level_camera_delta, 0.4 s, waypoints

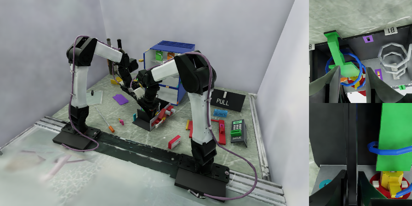R -21 568 689, -21 97 15, 57 -1 82, 8. L -106 552 843, 30 94 -16, 73 -12 67, 24. Camera 627, 0 58 82, 100 0 0

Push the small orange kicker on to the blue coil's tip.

R498503501499497499492 L466511548521541513520
